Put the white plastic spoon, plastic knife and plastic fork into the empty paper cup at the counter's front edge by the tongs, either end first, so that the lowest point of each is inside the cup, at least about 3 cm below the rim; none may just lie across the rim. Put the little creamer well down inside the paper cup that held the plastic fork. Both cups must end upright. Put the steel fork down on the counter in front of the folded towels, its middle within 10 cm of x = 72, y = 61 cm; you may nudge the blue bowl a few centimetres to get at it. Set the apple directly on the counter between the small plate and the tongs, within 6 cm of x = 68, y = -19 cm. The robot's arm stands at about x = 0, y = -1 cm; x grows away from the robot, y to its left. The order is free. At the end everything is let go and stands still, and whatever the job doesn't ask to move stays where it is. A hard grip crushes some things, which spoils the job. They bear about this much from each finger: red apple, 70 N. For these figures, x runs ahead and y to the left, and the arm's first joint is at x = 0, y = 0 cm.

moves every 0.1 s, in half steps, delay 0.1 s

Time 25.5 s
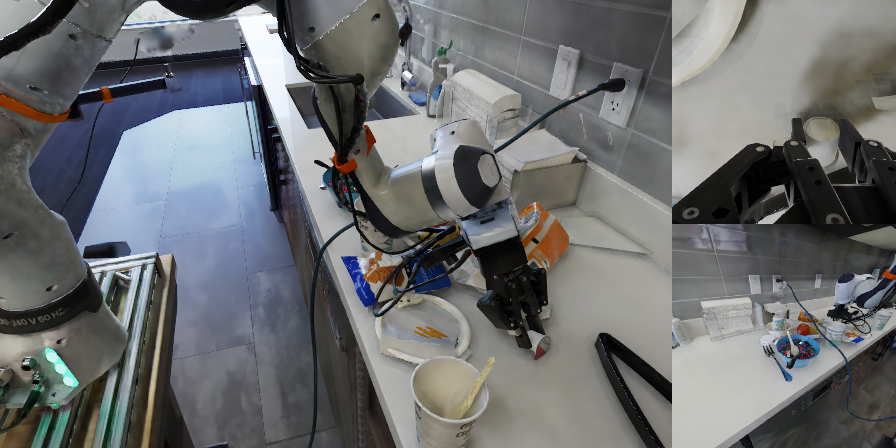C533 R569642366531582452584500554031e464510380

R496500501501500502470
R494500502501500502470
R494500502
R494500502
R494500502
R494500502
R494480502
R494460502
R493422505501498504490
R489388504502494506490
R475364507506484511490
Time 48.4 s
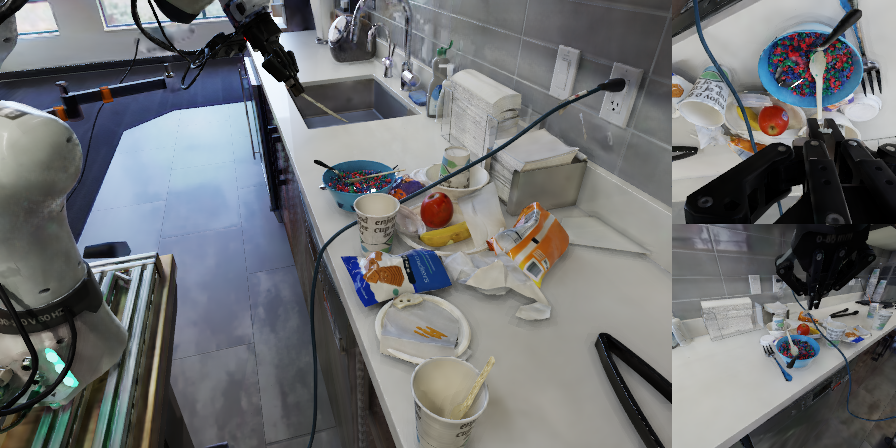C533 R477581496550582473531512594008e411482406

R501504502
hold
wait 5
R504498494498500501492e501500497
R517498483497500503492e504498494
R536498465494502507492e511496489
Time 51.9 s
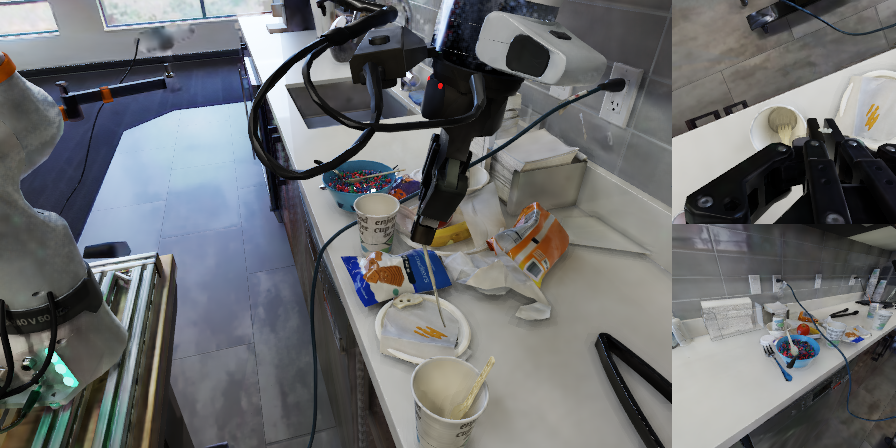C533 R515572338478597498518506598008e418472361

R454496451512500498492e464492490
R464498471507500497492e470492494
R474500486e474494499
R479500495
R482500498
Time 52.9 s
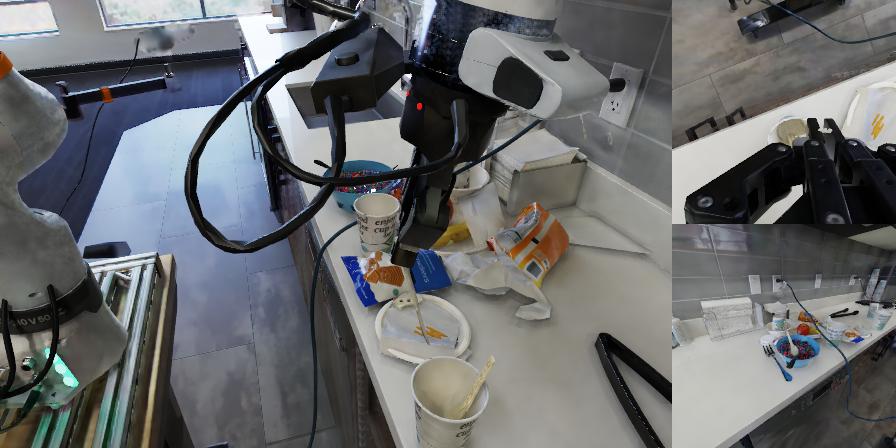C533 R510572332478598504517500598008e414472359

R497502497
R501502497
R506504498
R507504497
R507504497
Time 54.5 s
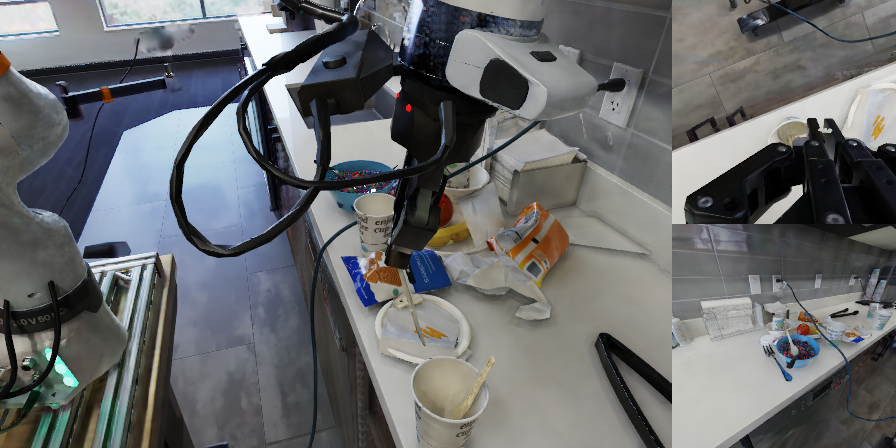C533 R509572332479598504518500598008e413471359

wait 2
R520508497
R536518493
R536542493
R531562497
R521574499
R511580502
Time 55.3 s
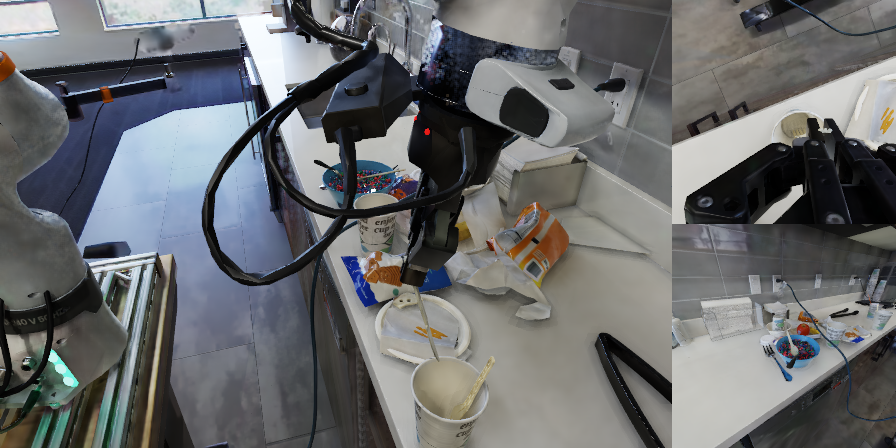C533 R514579330479598502518501598008e418473359

R507580506
R499580509
R497580510
R496576512
R496556512506502498492
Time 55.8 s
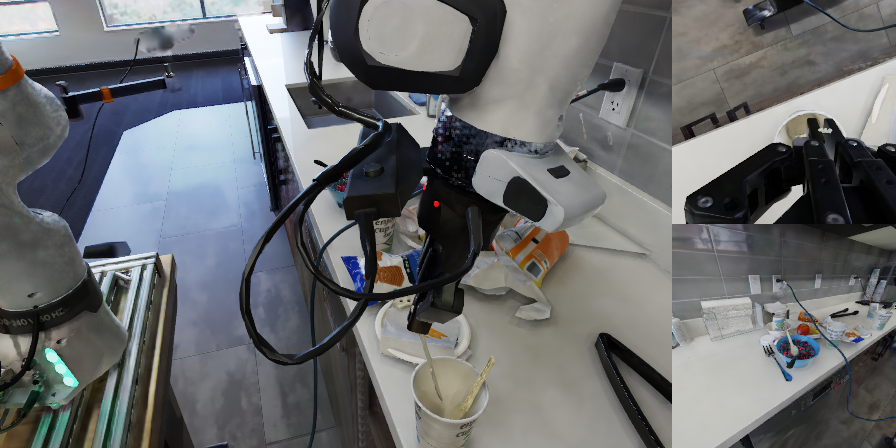C533 R515594329479598501517503598008e426475358

R497548514506500498492
R497542514506500498492
R497540514507500497492
R495536515508502499492
R495532515508500499492
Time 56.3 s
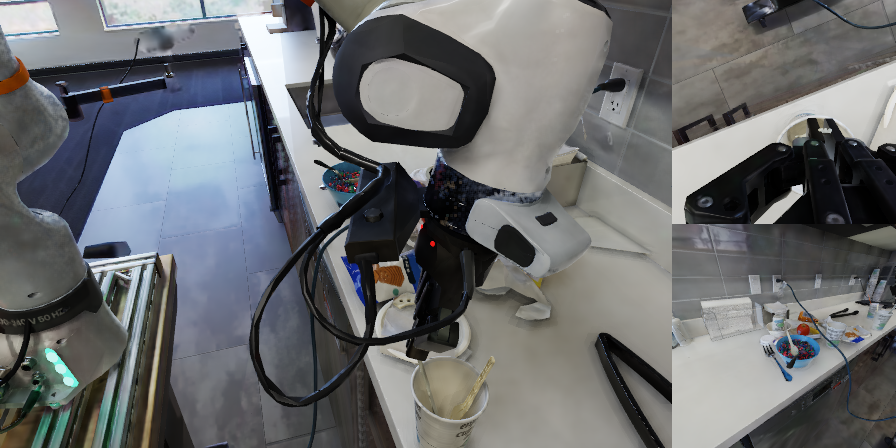C533 R515603329478598501518503598008e430477358

R497528514506500498492
R496524512506500498492
R496522512507500497492
R496522512507500497492
R496520512507500497492
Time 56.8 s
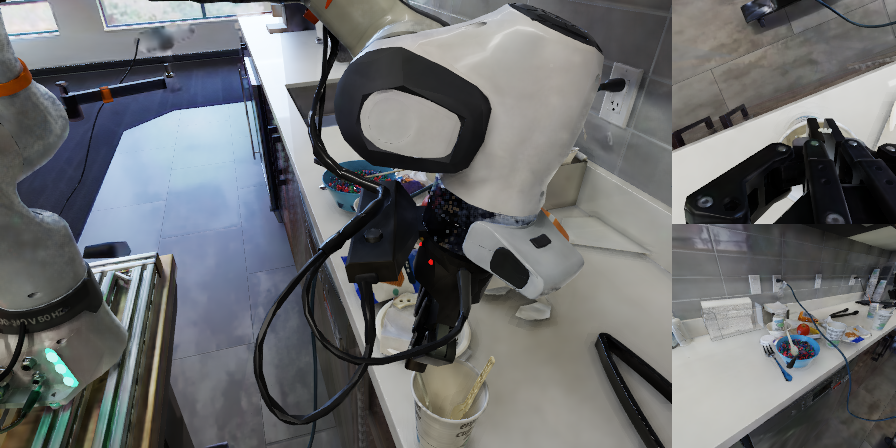C533 R515607329479598501518503598008e432478358

R496514512506500500492
R494510513506498500492
R496506512506498498492
R498502511507500497492
R496502512507500497492
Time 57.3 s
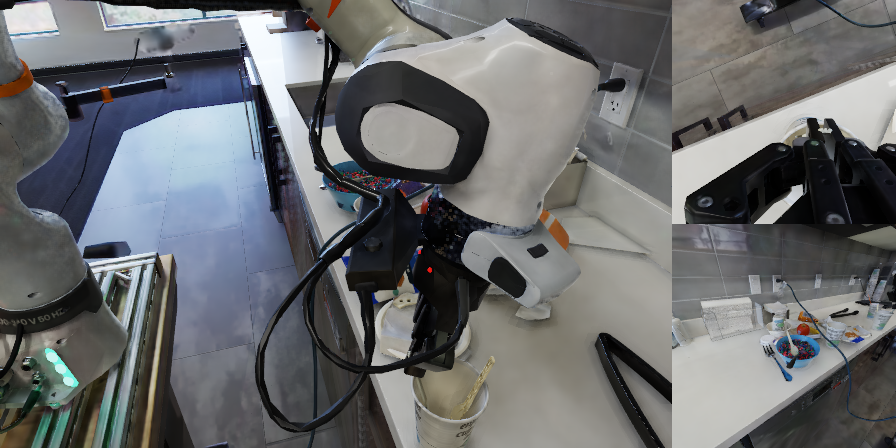C533 R515609329478598501518503598008e433479358

R496502512507500497492
R495502508506498498492
R496500506
R495498504
R496496501
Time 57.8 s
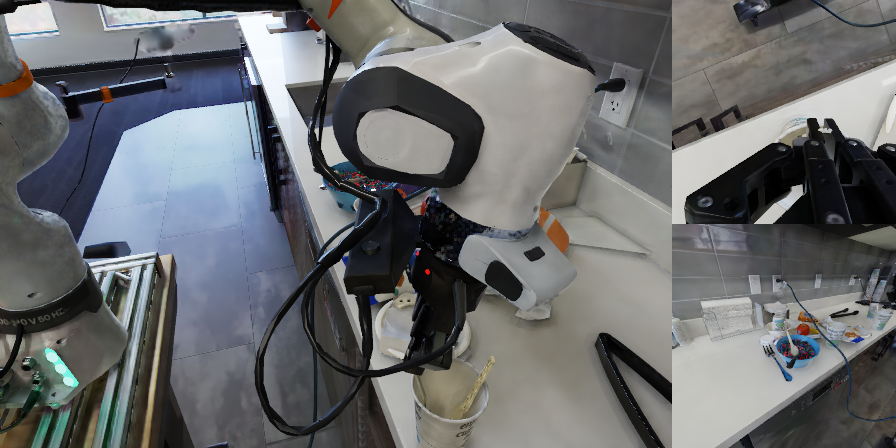C533 R515609331479598503518501598008e433479358

R497496499
R497494499
R497494499
R498496501
hold
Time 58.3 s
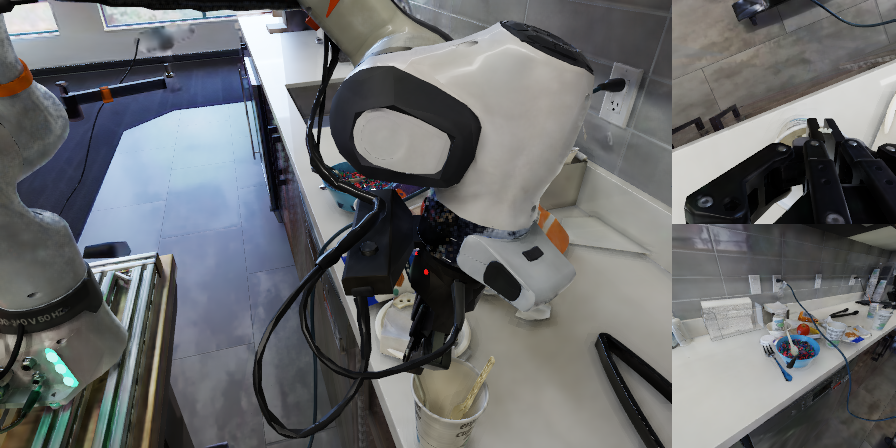C533 R514609330480598504518500598008e432479358

hold
hold
R500502500501500502520
R500502500501500502520
R500500500501500502519
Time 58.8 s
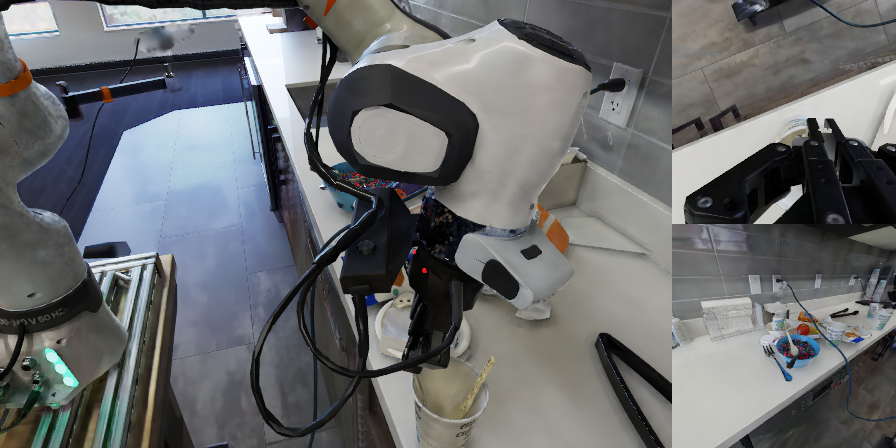C533 R514609331480598504518500598019e432478358

R500500500501500502510
hold
hold
R500500500
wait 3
R502500499
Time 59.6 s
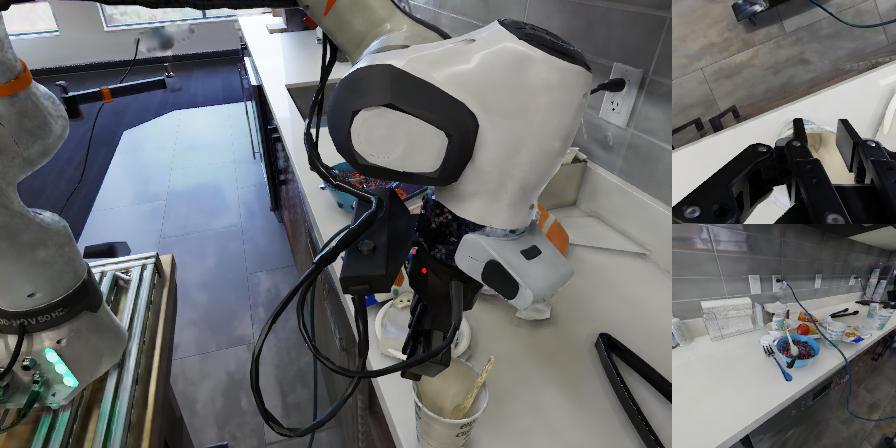C533 R514609331479598504518500598028e432478358

R506484500
R510468498
R508446504
R504426509
R496426517
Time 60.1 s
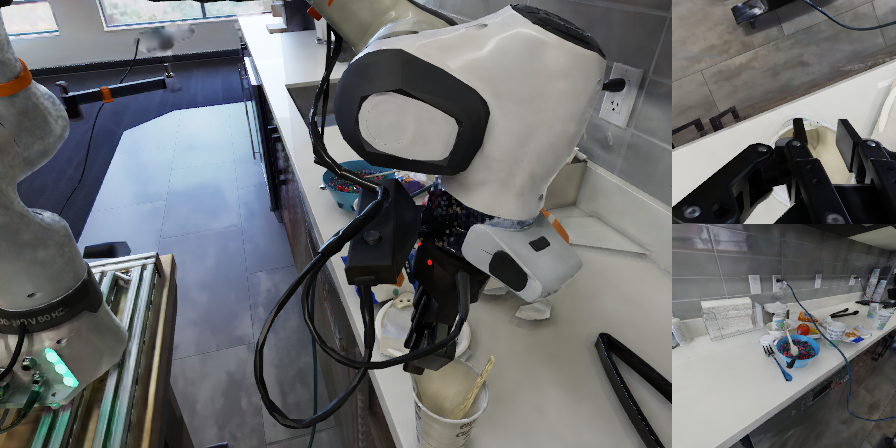C533 R515604331478597505518499598028e431478358

R490434519
R489458515
R490478508
R491492504496502500500
R490498502494502500500
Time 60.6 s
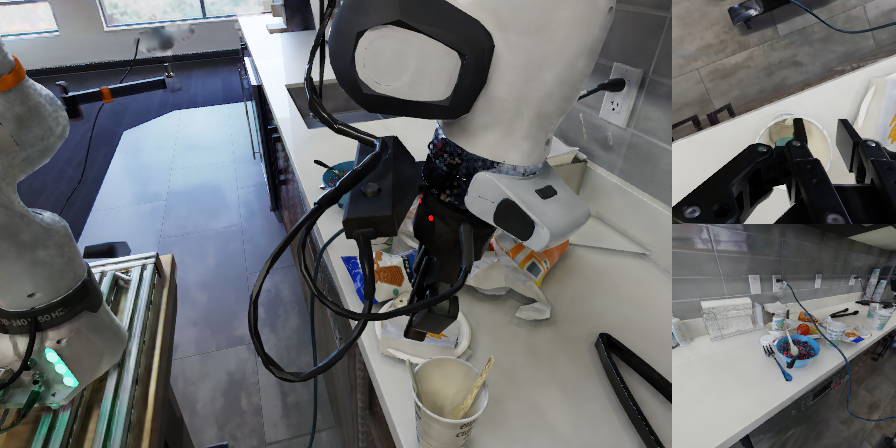C533 R515596333479598506517498599028e426476358

R490500502494502500500
R492500501494504500500
R492498501494504500500
R494496500
R497496499
R499498496
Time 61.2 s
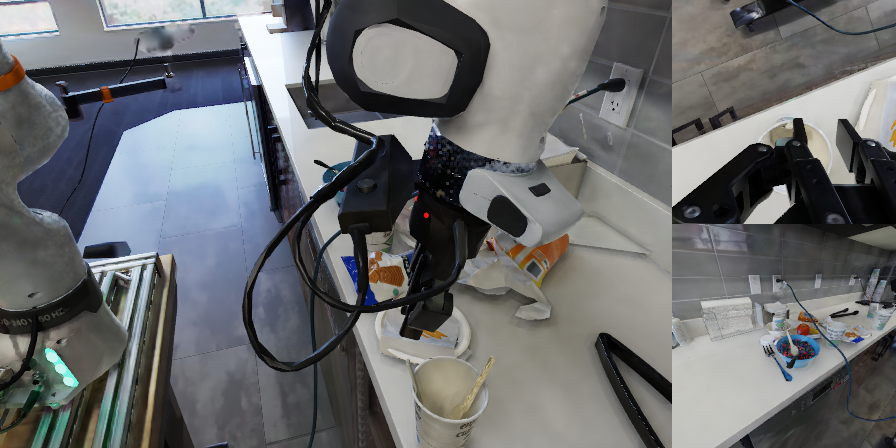C533 R513596334478598504518500598028e425475359

R500500496
R502502495
R505504496
R506504498
R504504499
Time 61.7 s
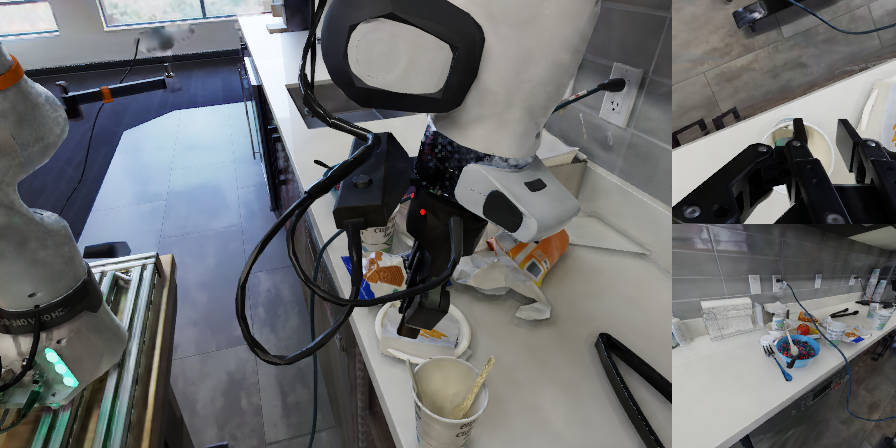C533 R513595334479598504518500598028e424475359

R504502499
R502502499
hold
R508502505e507502502
R530500523498498501500e519508506
R561500550494498500500e540516515
R598498585487498500500e565528525
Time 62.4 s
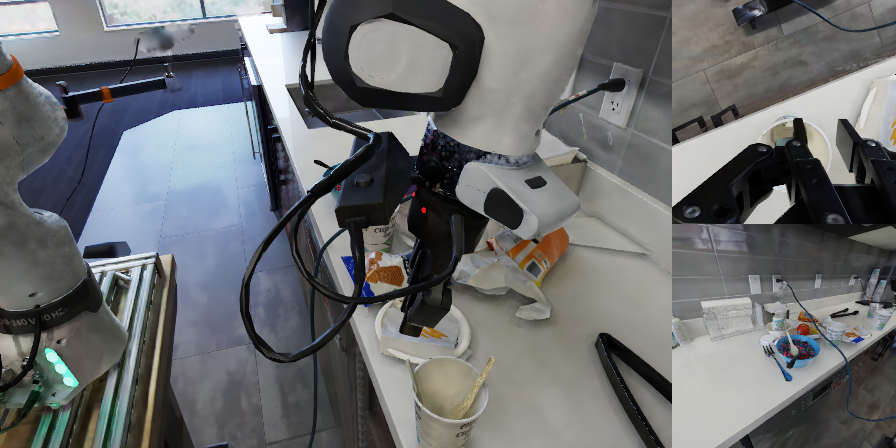C533 R515595336480598503518501598028e427476361

R634500625483496500500e590542541
R656506666478496500500e609558557
R663514708476496498500e622574576
R655522748475498496500e625588594
R608520680483500500500e596574573
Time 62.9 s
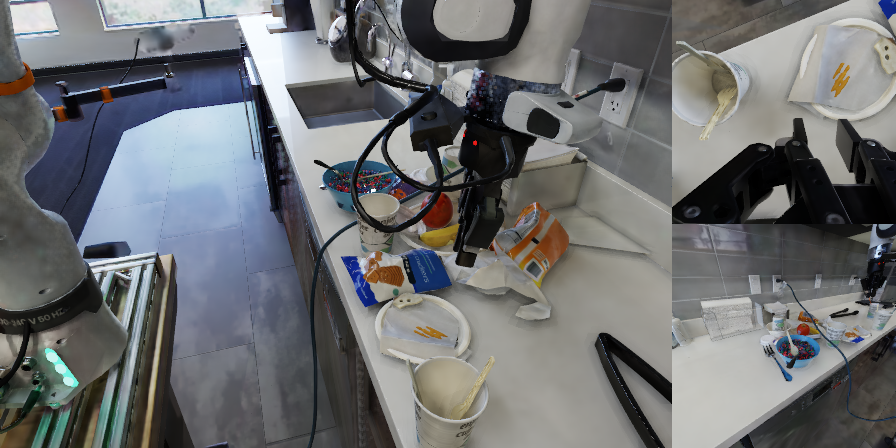C533 R540595370486599490515512598028e438482370

R595524702483500500500e590584586
R580528731483502496500e584596599
R567532787484502491500e576614623
R544528725487502494500e560594597
R519536740486500492500e549606608
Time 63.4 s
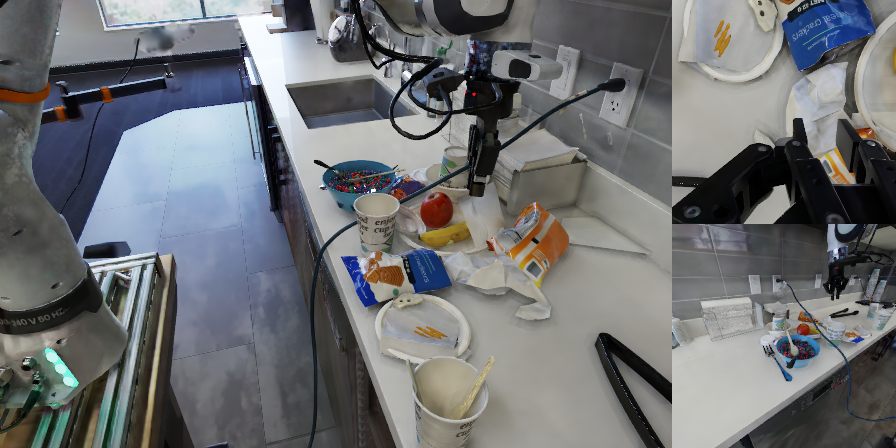C533 R552598418494598481515519597028e448495389

R500540746488502492500e538614612
R477544769491504488500e526626621
R480536698493504492500e519604591
R462540689493504494500e510604588
R455538671495506493500e504604580
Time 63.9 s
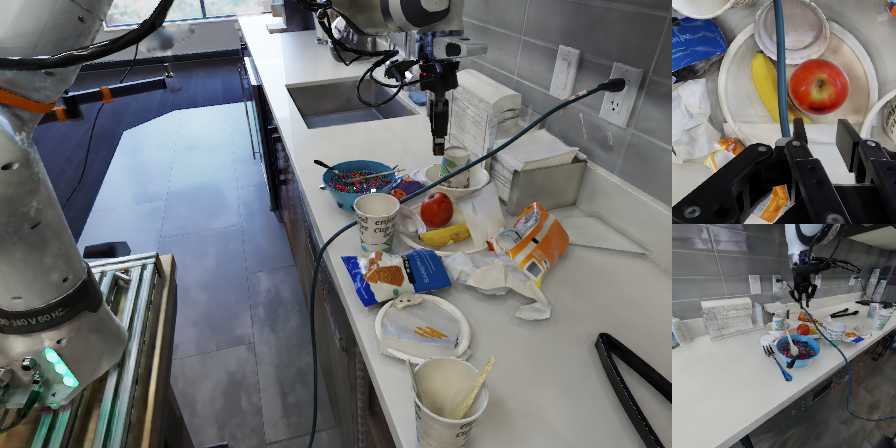C533 R546604464504597477516522596028e450509408

R448536665498508494500e498602575
R446534642498506494500e495592566
R461528596499506498500e499576548
R483520547e507554525
R503512507498506505500
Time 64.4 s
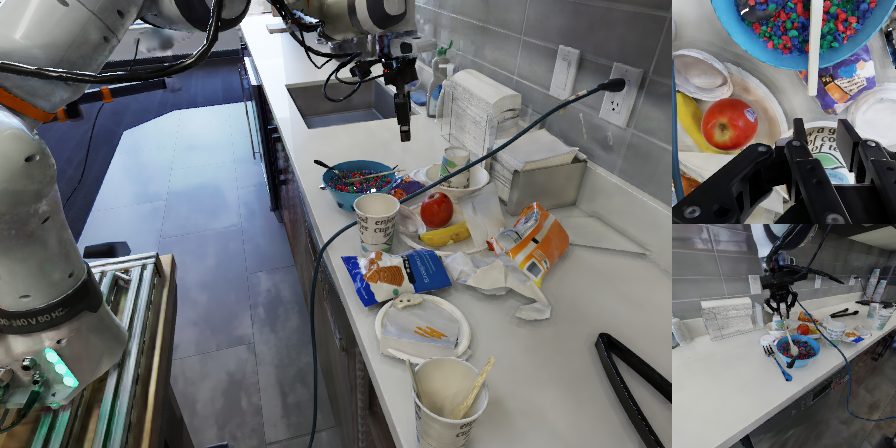C533 R535609491510597478518520596028e447520419

R512508487498504505500
R511508485498504505500
R506508487498504507500
R502510489498502507500
R502508493498502507500
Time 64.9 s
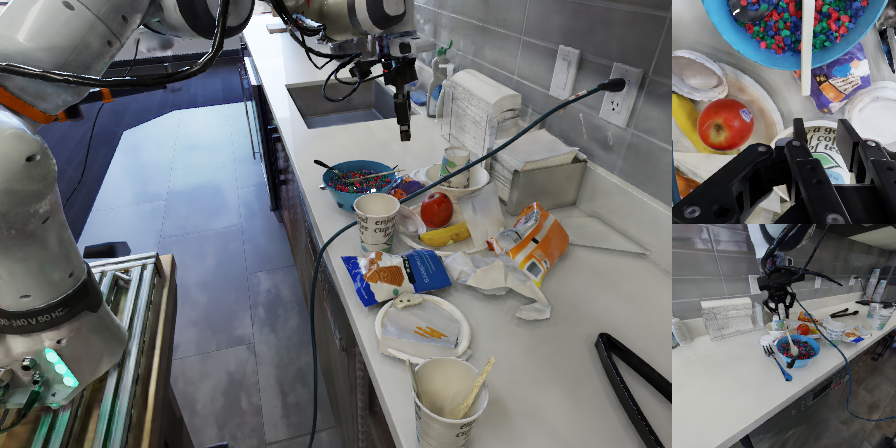C533 R536609490510597476520521596028e448522420

R499506498
hold
R498498505
R497498503
R497498503
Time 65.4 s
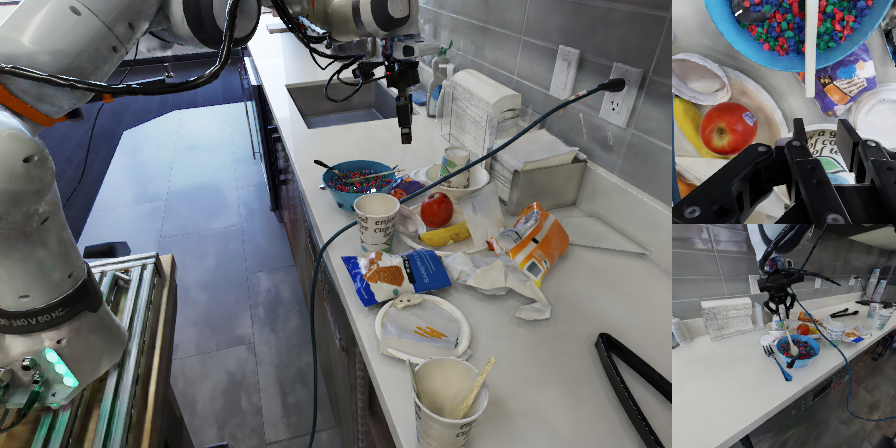C533 R537610489507597476521522595028e449525420

R498498501
hold
hold
hold
R494522496499500503500
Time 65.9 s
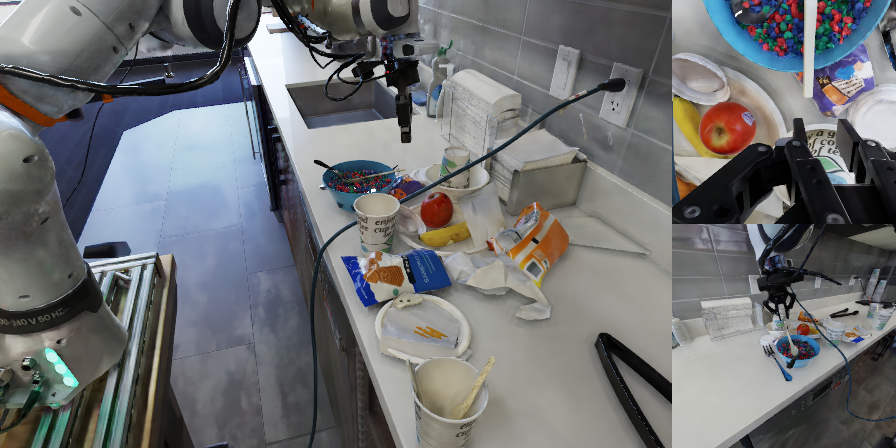C533 R536610490507597476520522595028e449526420

R491542493496500506500
R487568488494500507500
R485584489493500509500
R489580489496500506500
R496568491
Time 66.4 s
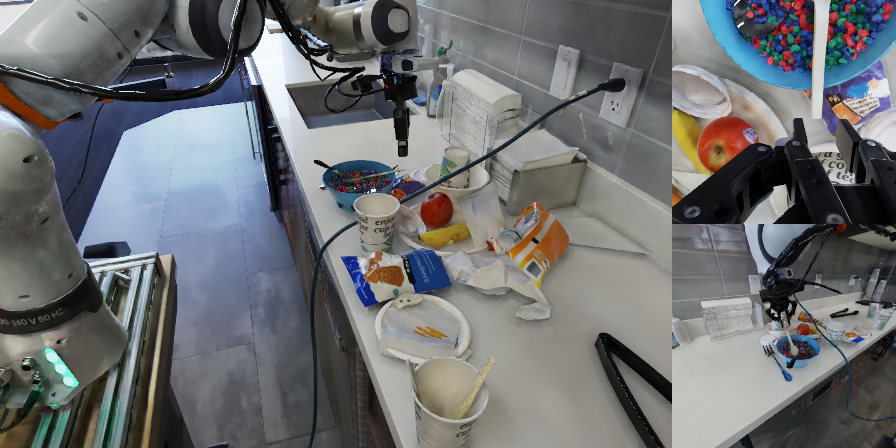C533 R534621487503596472519527594028e450529421

R502548495
R508532499
R509522501
R507518502
R506512504
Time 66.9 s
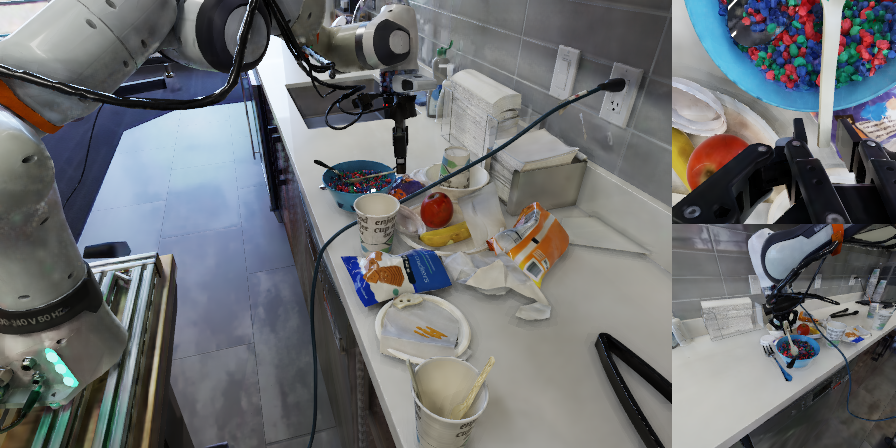C533 R534628485502596470518529594028e451533422

R504510505
R504506505
R504506505
R504506505
R504506505
R501504502502500499472
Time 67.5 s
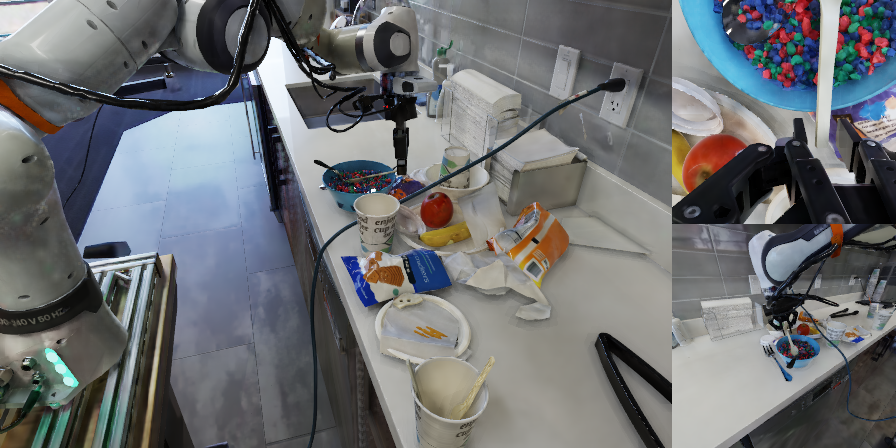C533 R534628486503596472518528594028e451533422

R499502498500500500472
R497500499501500502475
R497500499500500500485
R497498499500500500492
R497498499500500500492
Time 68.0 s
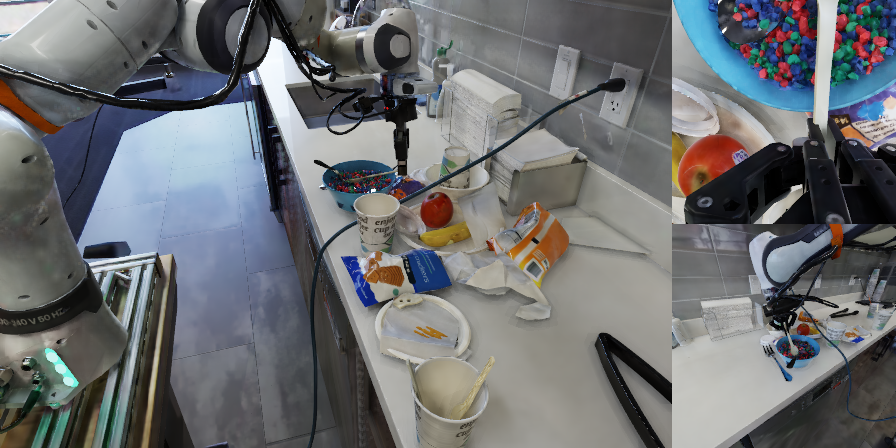C533 R534629486503596472518527594009e451533421

R497498499500500500492
hold
hold
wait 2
R497476499
R497452499
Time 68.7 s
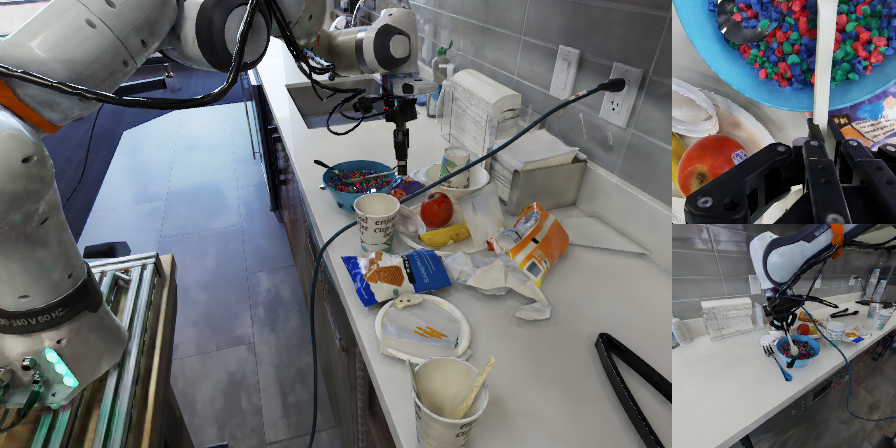C533 R534629486503596472518527595009e450531421

R495410493501504497492
R491372486502504493492
R480344475505510485492
R469334463506514481492
R460342451505516474492
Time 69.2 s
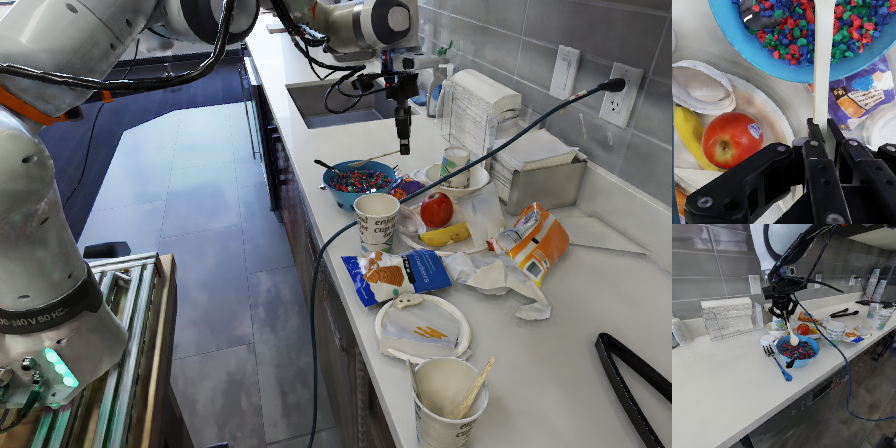C533 R535609485508597476522521595009e447518417

R455352442505518473492
R458384445504516475492
R464412454502512478492
R477450468500508483492
R488478479498506488492
